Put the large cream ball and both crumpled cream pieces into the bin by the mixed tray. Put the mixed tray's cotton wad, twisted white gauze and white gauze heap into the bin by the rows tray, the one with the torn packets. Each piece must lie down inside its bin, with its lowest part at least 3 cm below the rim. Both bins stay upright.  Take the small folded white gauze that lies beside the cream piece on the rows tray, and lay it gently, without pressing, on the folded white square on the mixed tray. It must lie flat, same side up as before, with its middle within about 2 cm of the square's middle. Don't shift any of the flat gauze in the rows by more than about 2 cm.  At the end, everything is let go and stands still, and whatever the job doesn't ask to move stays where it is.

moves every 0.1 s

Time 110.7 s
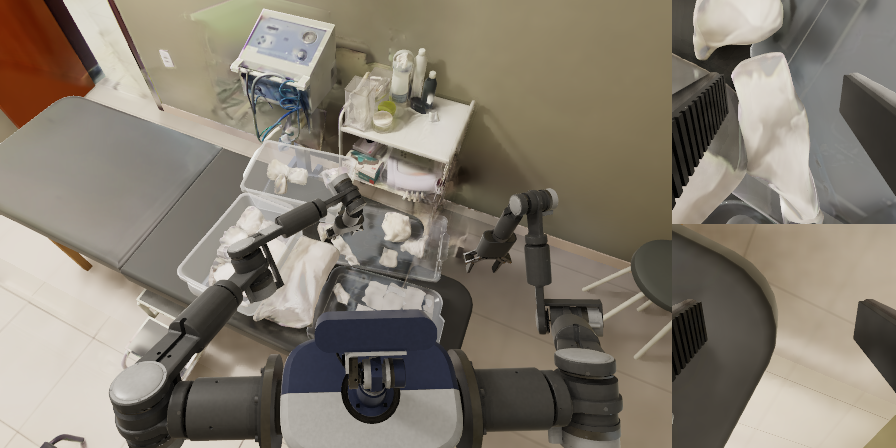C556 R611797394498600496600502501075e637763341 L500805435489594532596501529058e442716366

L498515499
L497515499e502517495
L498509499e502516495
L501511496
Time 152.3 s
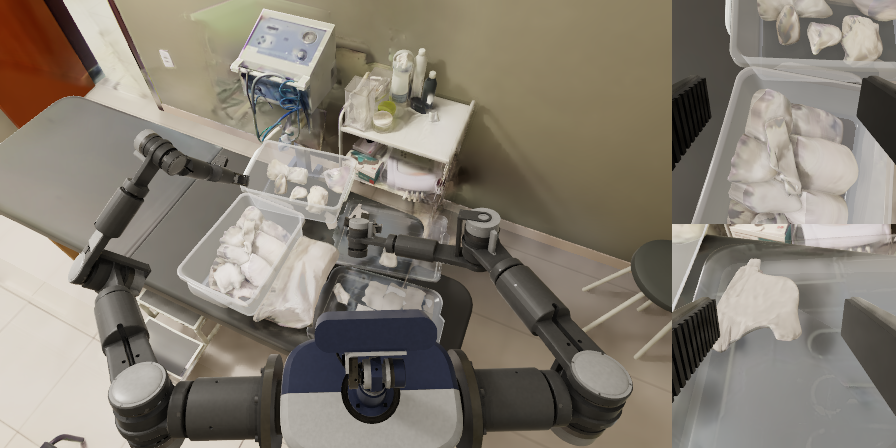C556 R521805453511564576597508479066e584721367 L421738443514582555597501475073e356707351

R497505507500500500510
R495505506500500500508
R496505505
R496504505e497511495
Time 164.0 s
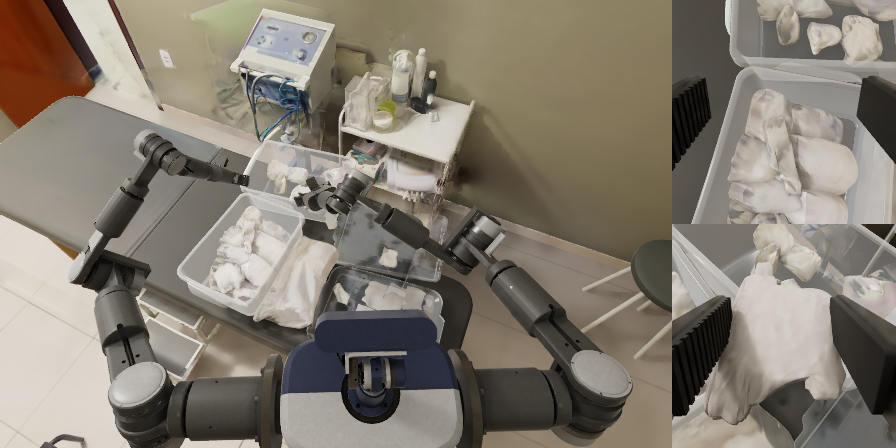C556 R471752444469568567587491549052e572718364 L421738443514582555597501475073e356707351

R472479502500492499500
R492492500500499500506
hold
hold
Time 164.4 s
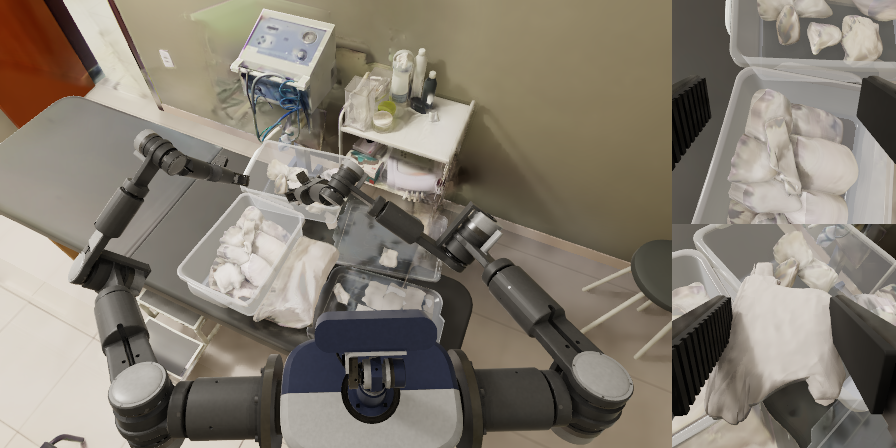C556 R466748445467568565584490553052e568714363 L421738443514582555597501475073e356707351

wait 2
R496504498499498500500e500502500
R486518492498493500500e501507499
R473536485497486501500e502515497
R465550478497481501500e503522495
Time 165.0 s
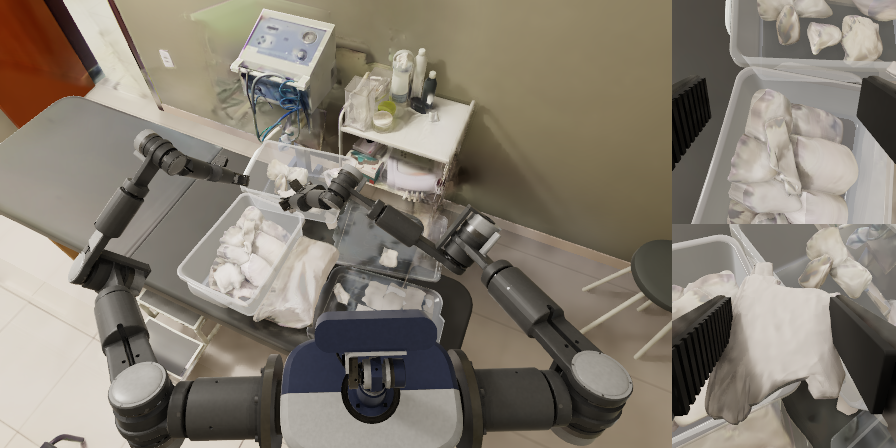C556 R457757440456569558575492566052e569718363 L421738443514582555597501475073e356707351

R461555473497480503500e503526493
R463556471497480505500e503528492
R465553472498482508500e504530491
R472548477500486509500e504529490
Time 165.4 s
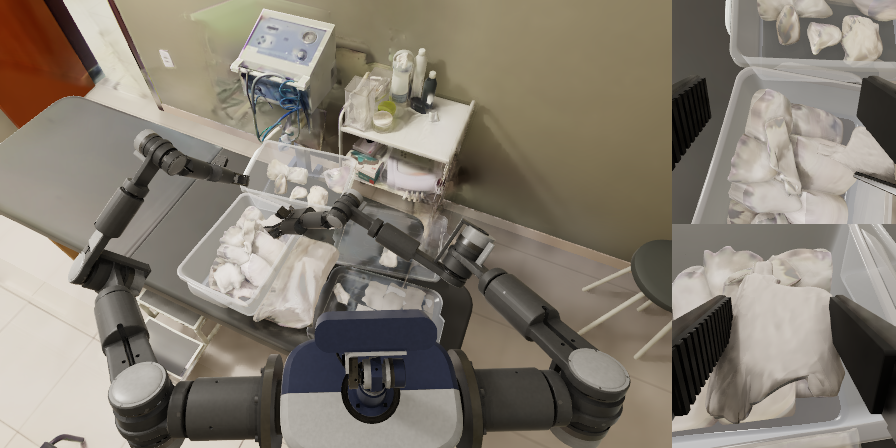C556 R441777428435564541552499585051e570729359 L421738443514582555597501475073e356707351

R480543483501490508500e503526489
R487535489502494506500e502522490
R493527493501497505500e502517492
R497516497501499503500e501511495
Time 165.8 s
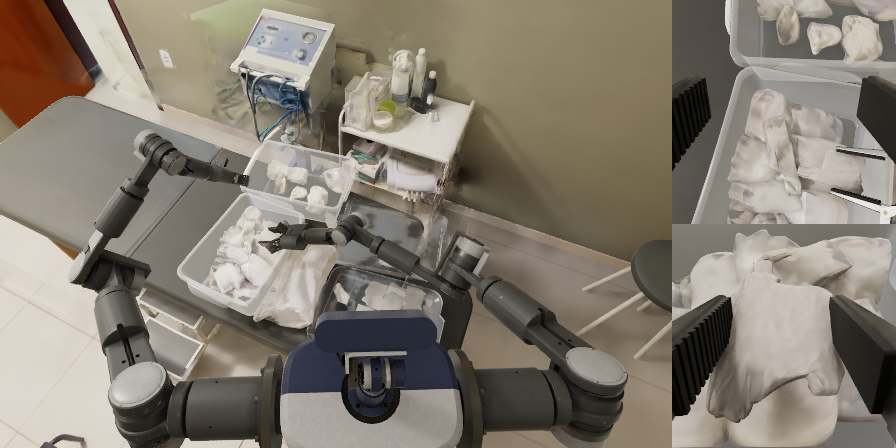C556 R435790424426557536544501590051e571737356 L421738443514582555597501475073e356707351

R500508499e501505498
R500502499
hold
hold
hold
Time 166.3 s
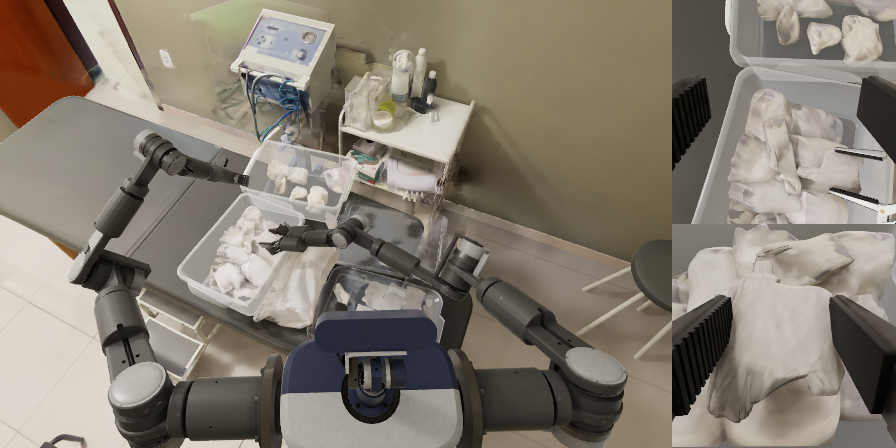C556 R435791424426556536544500590051e571738356 L421738443514582555597501475073e356707351

R500500500500500500523
R500500500500500500524
R500501500500500500518
R500500500500500500505
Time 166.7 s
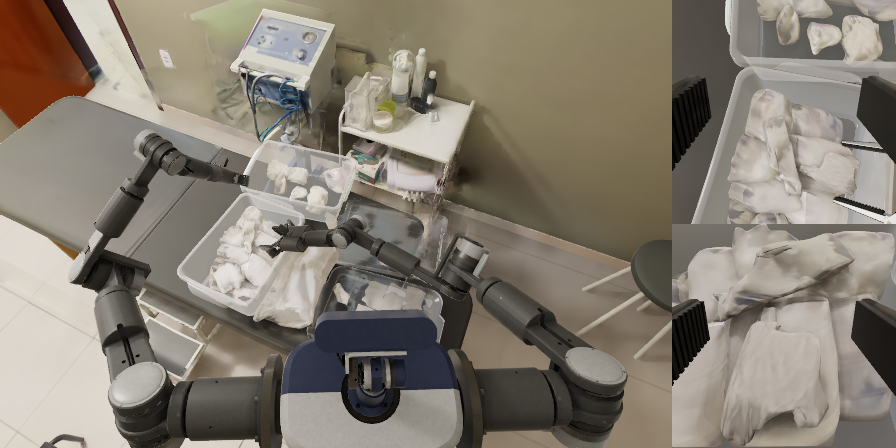C556 R435791424426556537544500590073e572738356 L421738443514582555597501475073e356707351

hold
hold
hold
R509484493499501499500
R518468486498502498500
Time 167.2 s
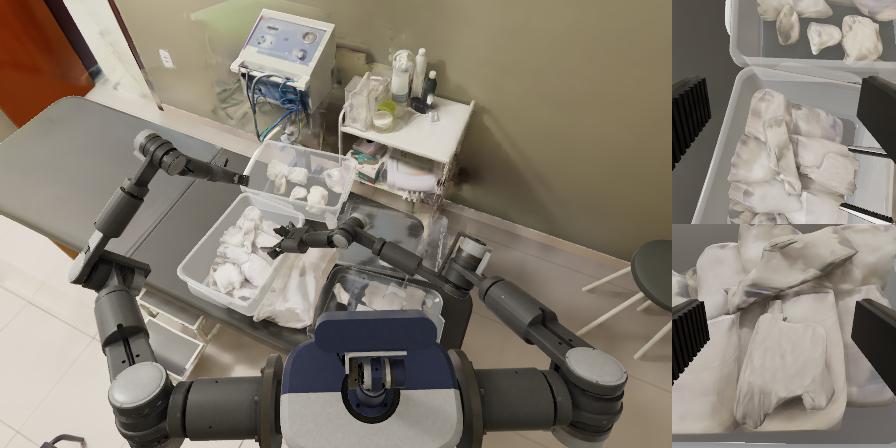C556 R438788421427558536546503589073e574736357 L421738443514582555597501475073e356707351

R525464484499504493500
R529468482497507489500
R527468479496508489495
R525468477496508489495
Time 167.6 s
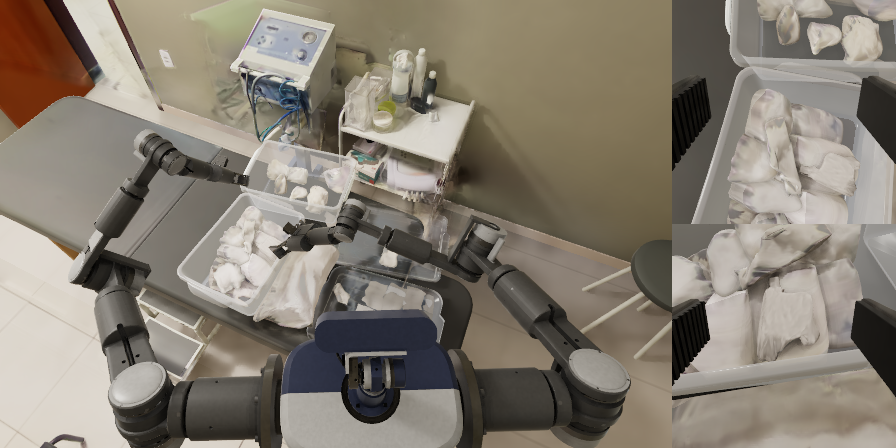C556 R450776413442571539557501582071e579727364 L421738443514582555597501475073e356707351

R526470477496508489495
R526471475496508489495
R512481486498504495500
R500491497
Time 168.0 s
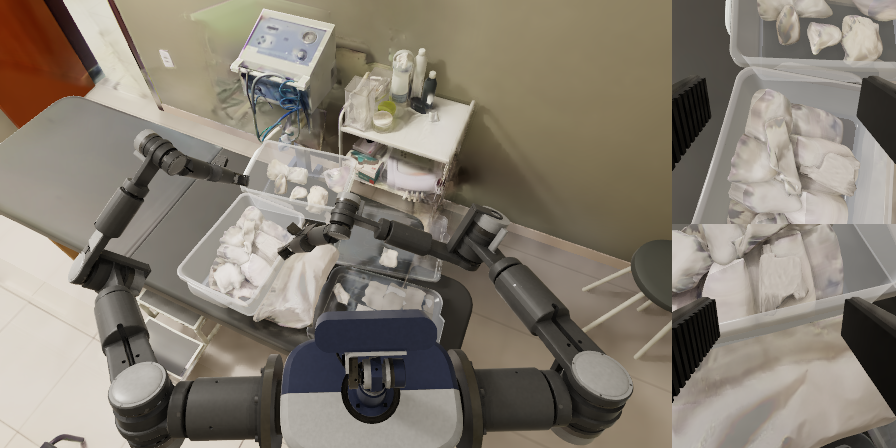C556 R458767405454579540564498577065e577718366 L421738443514582555597501475073e356707351

hold
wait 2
R509510499498502498500e501504499
R531534492491507493500e503517496
R556559481483513487500e506532492
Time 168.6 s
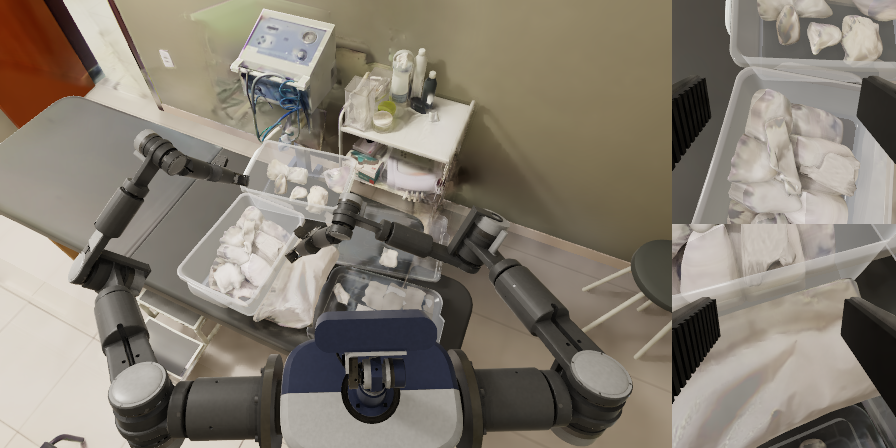C556 R468776403464586536569499572065e578722365 L421738443514582555597501475073e356707351

R572571468478516484500e509542488
R576570457477516483500e510545485
R566556457480513485500e509538485
R542535468487508490500e507525489
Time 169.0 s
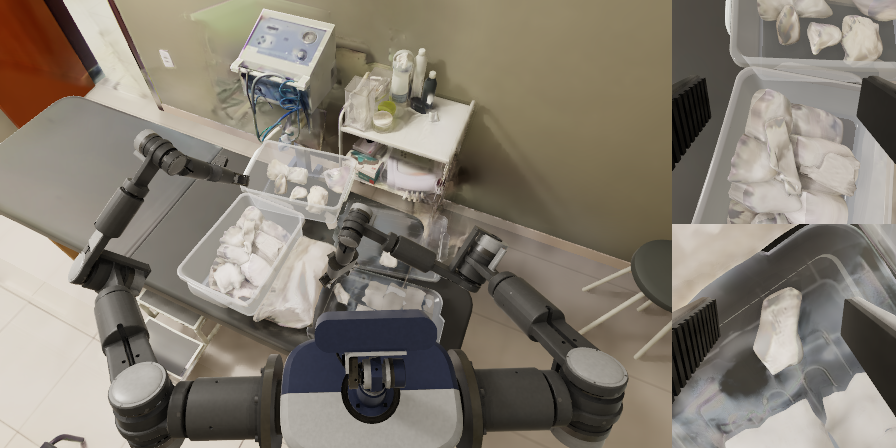C556 R498801388491599514582499557065e581737360 L421738443514582555597501475073e356707351

R515514487495503497500e503510496
R502503497
hold
hold
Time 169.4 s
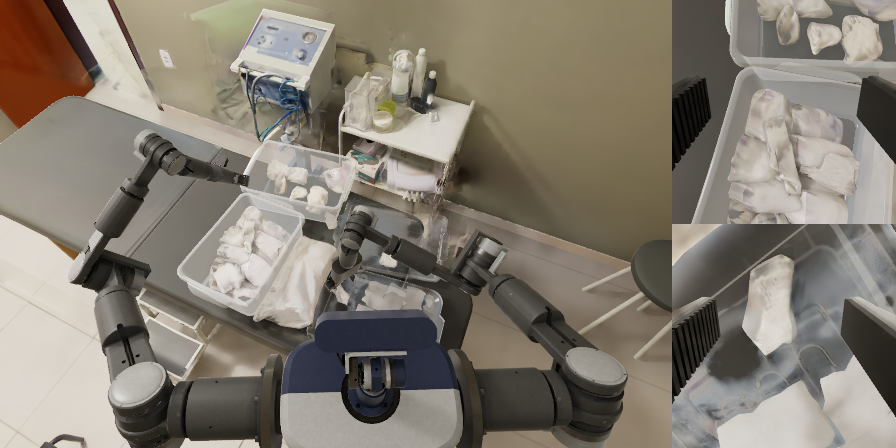C556 R500804386493599512583499555065e582739359 L421738443514582555597501475073e356707351

hold
R499506499
R499512499
R499514498
R498514497
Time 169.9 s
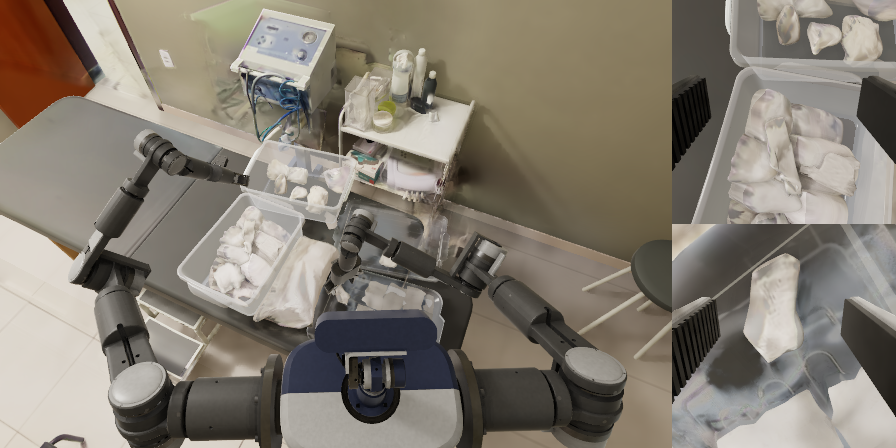C556 R500808386493599512584500555065e582741358 L421738443514582555597501475073e356707351

R499509498
R499510498
R498513498
R498514497
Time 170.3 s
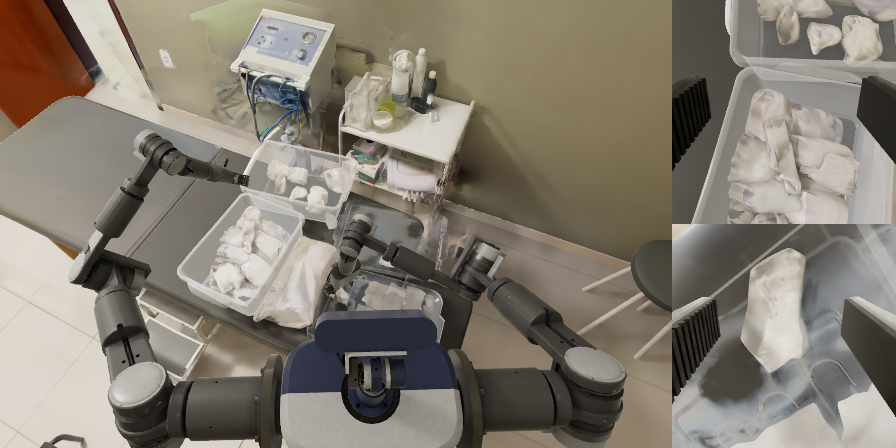C556 R499813386493599512584500554065e583743357 L421738443514582555597501475073e356707351

R498514497e500501499
R499509498e500498501
R501504500500500499495
R500500500500500500495
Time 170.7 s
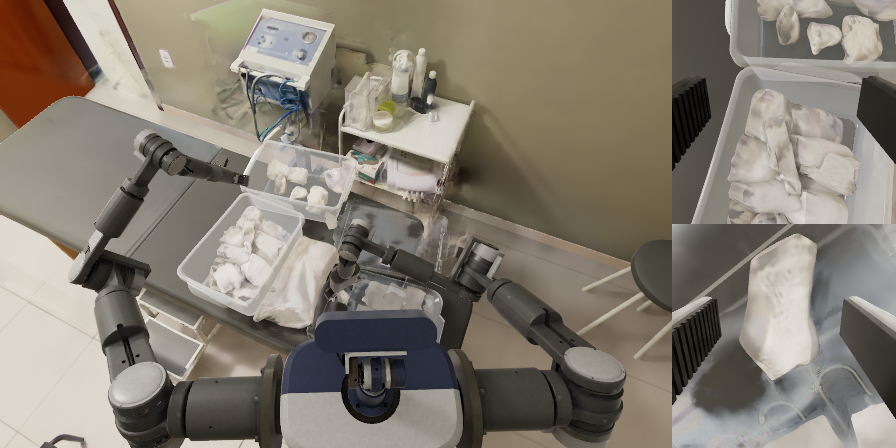C556 R499817384494599511584499555062e583743357 L421738443514582555597501475073e356707351

R499499500500500500493
R500500500500500500493
R500500500500500500493
R500500500500500500493
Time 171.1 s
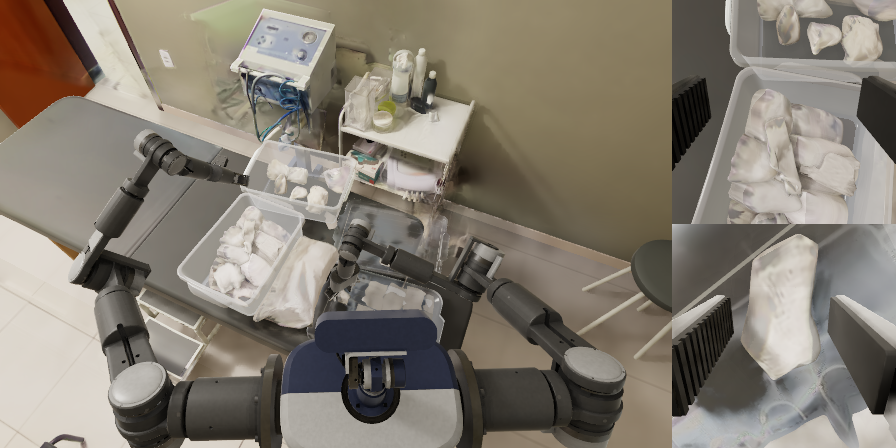C556 R499816384493599511583499555052e582743357 L421738443514582555597501475073e356707351

R499500500500500500493
R500500500500500500493
R500500500500500500493
R500500500500500500493
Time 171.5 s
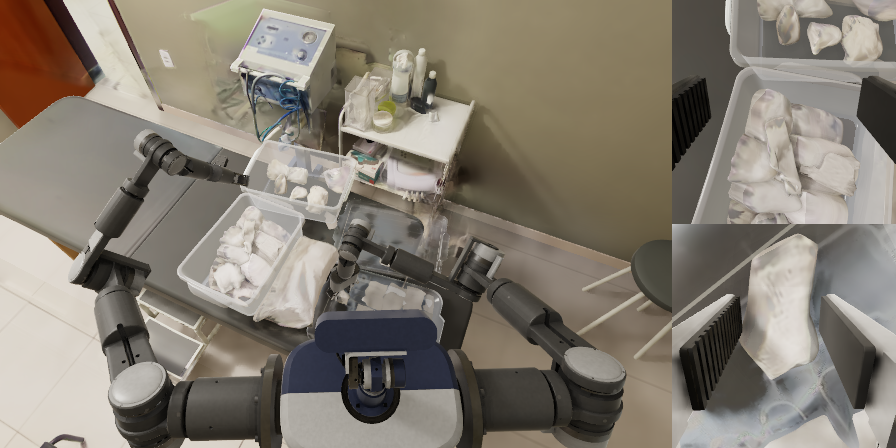C556 R499817384494599511584499555041e582743357 L421738443514582555597501475073e356707351

R500500500500500500493
R500500500500500500493
R500500500500500500495
R500500500500500500495
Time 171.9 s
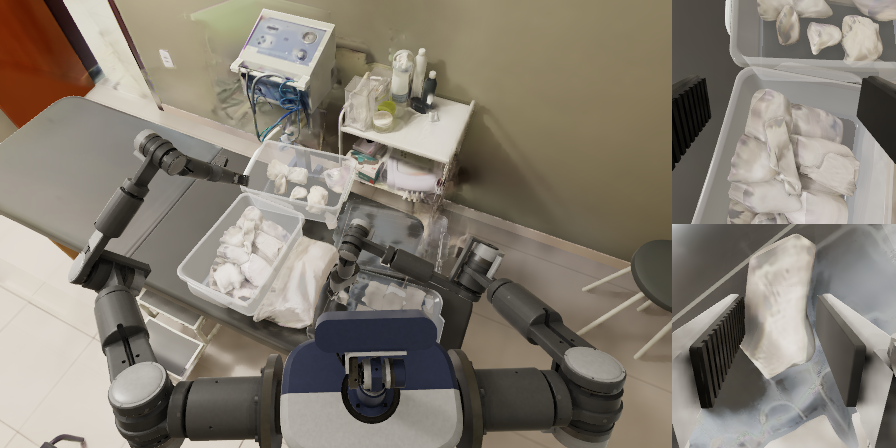C556 R499816384494599511584499555039e582743357 L421738443514582555597501475073e356707351

R500500500500500500507
hold
R504481503
R508462506
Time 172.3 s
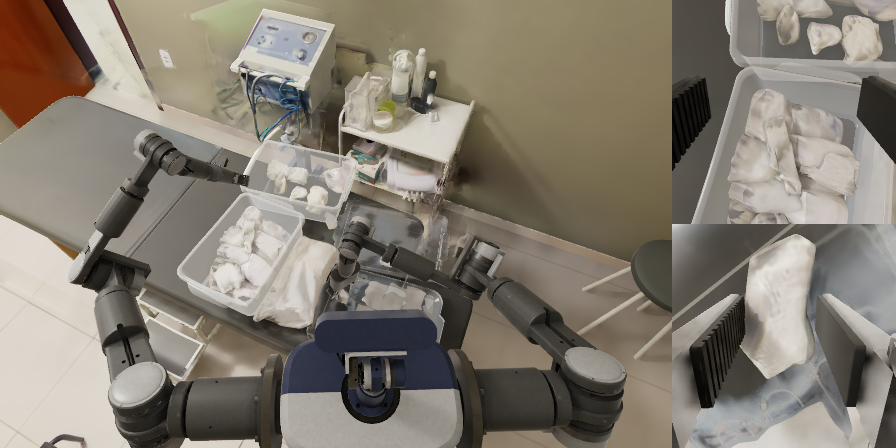C556 R500811384494599510583500555039e583741358 L421738443514582555597501475073e356707351

R517460515
R525465522
R517481515
R506494507
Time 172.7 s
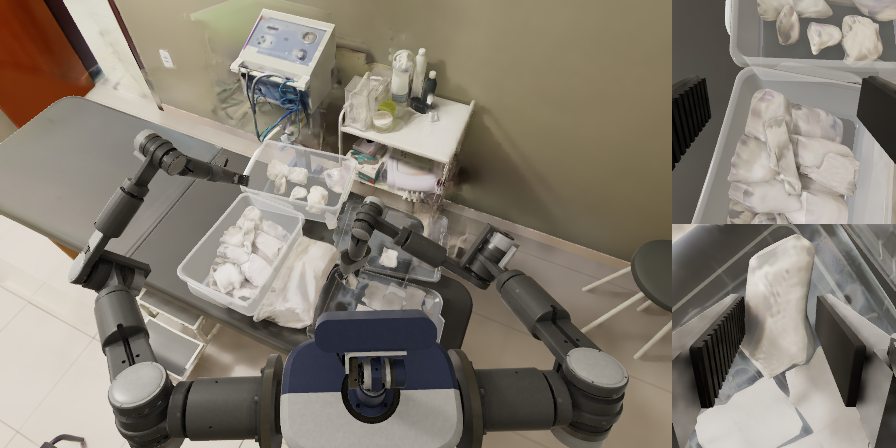C556 R506800391493599511584500554039e589736363 L421738443514582555597501475073e356707351

hold
hold
R510502508e508501501
R535507528e528501504
R564511548e549501506
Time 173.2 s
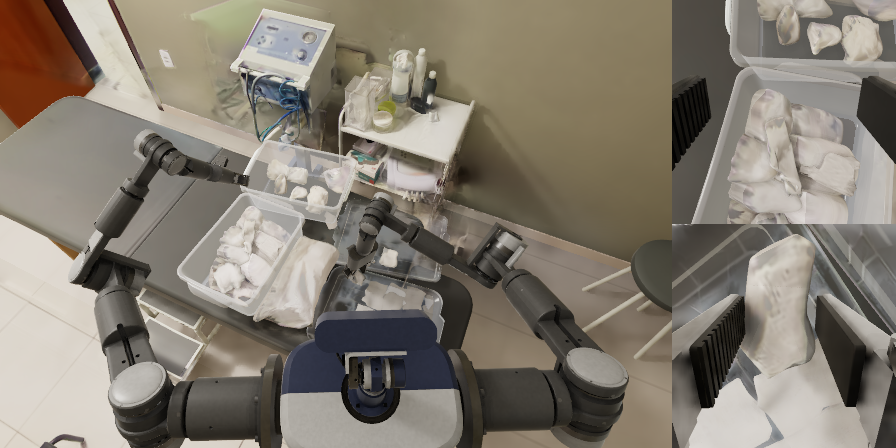C556 R515802398493599511583500556039e596736363 L421738443514582555597501475073e356707351

R583510556e560500504
R582507551e556498501
R560504535e539497499
R528502515e517498499
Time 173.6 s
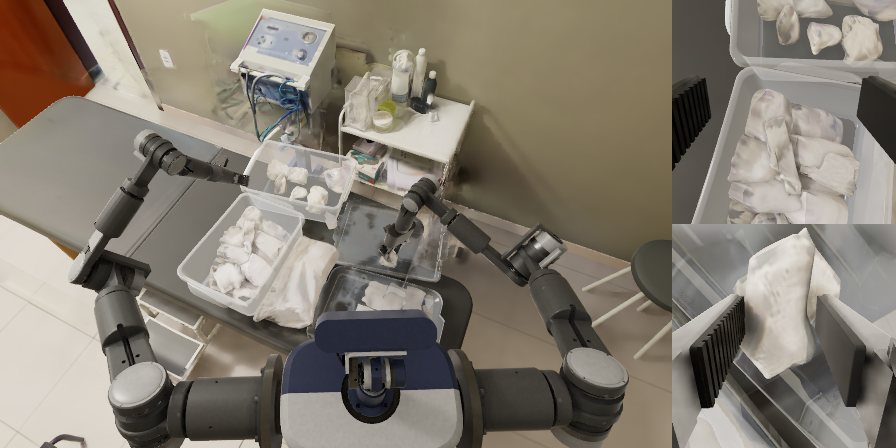C556 R542804416494599511584499555039e614736365 L421738443514582555597501475073e356707351

R507500504
hold
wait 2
R499505502
R499511504
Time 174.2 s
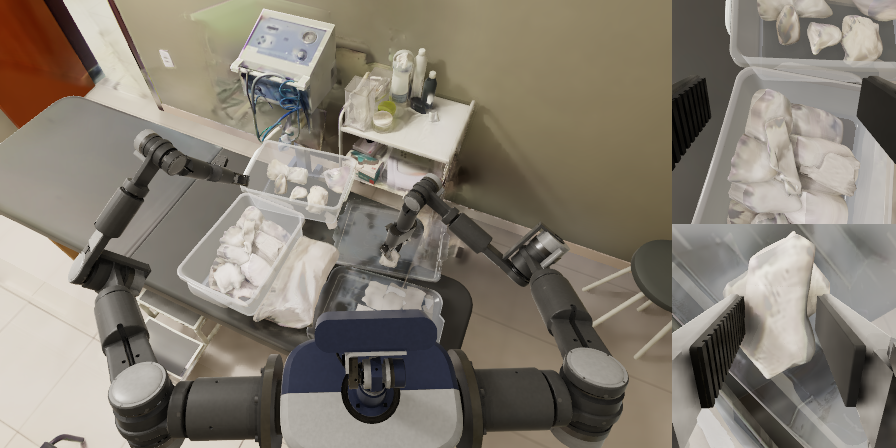C556 R542805417493599512584499555039e615736364 L421738443514582555597501475073e356707351

R499513504
R498514504
R498511502
R499508499
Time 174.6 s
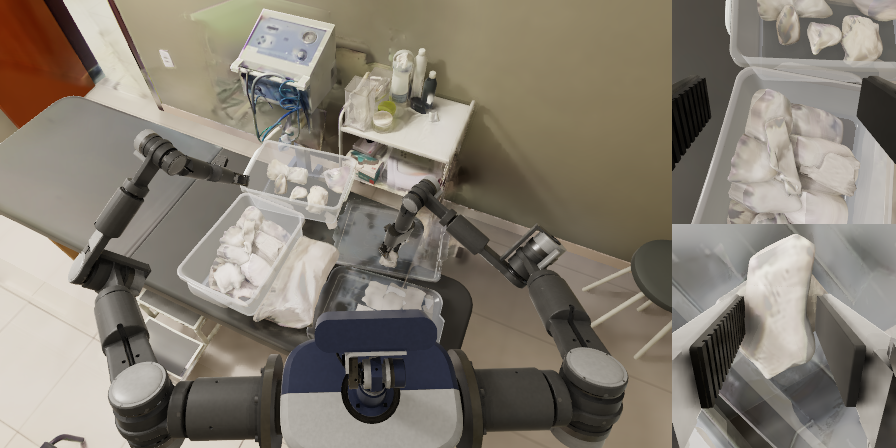C556 R542809419493599512584500554039e614737364 L421738443514582555597501475073e356707351

R500505499500500500523
R501502499500500500523
R500501500500500500517
R500501500
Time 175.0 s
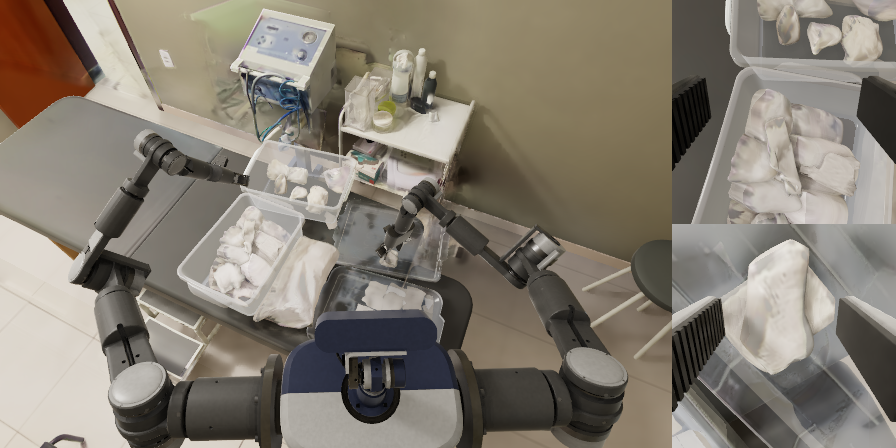C556 R542810419493599512584500554060e614738364 L421738443514582555597501475073e356707351

hold
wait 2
R500487500
R500474500
R490467517501500500514
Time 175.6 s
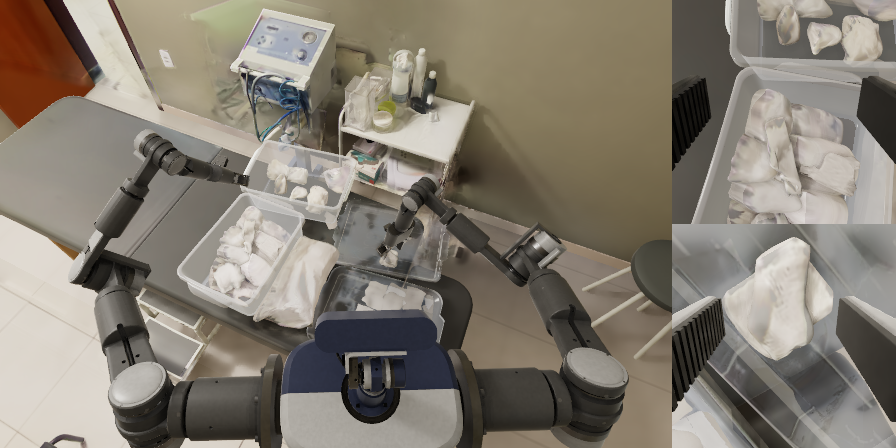C556 R541805419494599511584499555062e613735365 L421738443514582555597501475073e356707351

R481466533501500500514
R485478521500500500511
R493491507
R498498501
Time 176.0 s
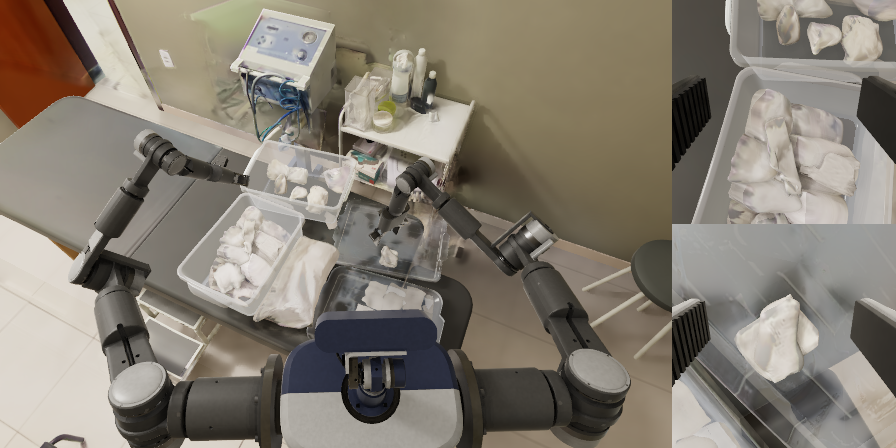C556 R537797426493599511584499554073e605728368 L421738443514582555597501475073e356707351

hold
hold
hold
hold
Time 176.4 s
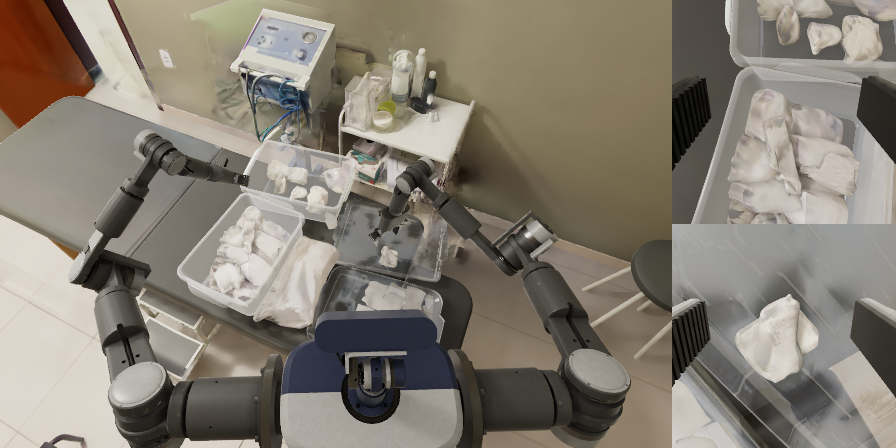C556 R537797426493599511584499554073e605728368 L421738443514582555597501475073e356707351

hold
hold
hold
hold
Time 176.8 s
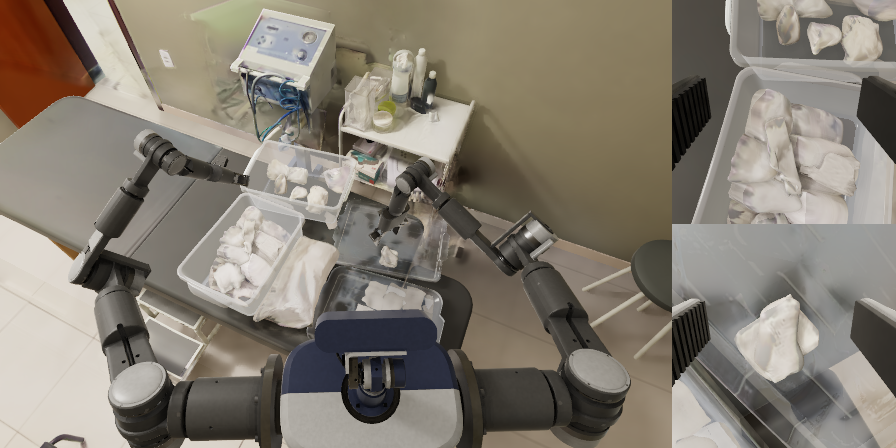C556 R537797426493599511584499554073e605728368 L421738443514582555597501475073e356707351

hold
hold
hold
hold
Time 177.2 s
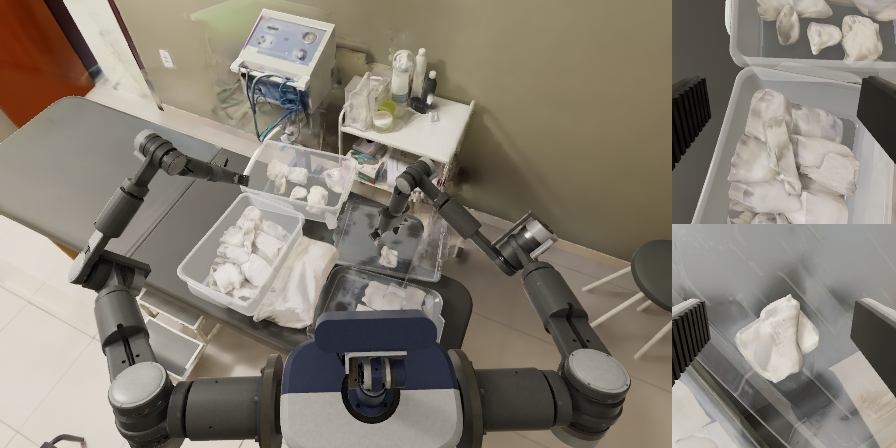C556 R537797426493599511584499554073e605728368 L421738443514582555597501475073e356707351

done
